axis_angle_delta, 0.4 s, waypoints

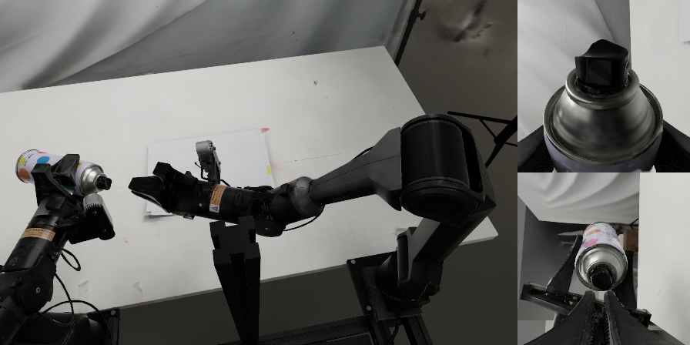R 192 145 233, 42 91 -7, 2 -9 -100, 6. L 244 255 220, 96 -15 -22, -22 5 -98, 60. Camera -124 1 717, 53 -10 -84, -18 -98 0

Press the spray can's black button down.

right position: -0.1 0.5 -0.5; rotation: -0.79 0.17 0.59 1.1; gripper: 0.5
left position: 0.0 0.0 0.0; rotation: -0.08 0.27 0.96 0.6; gripper: 1.8
